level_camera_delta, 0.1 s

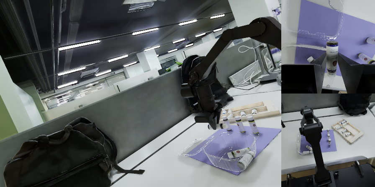R 235 294 662, -3 100 6, 74 -2 67, 20. Camera 398, -2 6 100, 93 38 0

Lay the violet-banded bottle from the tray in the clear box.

R461506428500458501495
